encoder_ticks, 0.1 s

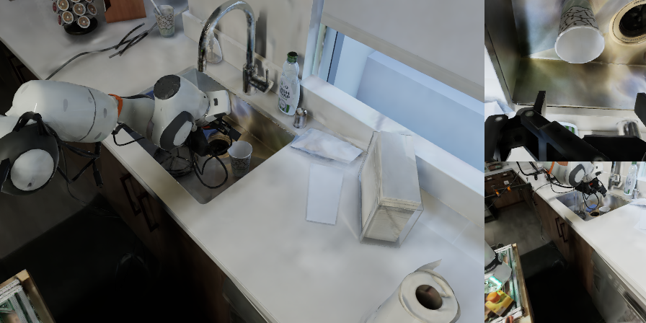R joints 27 36 -14 -98 8 168 3, 786 187 75, 56 6 -82, -11 99 -1, 88. Camera 259 -501 932, 42 50 -76, 76 -65 0
2350,2461,1890,931,2136,3955,2088,88

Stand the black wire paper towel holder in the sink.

done
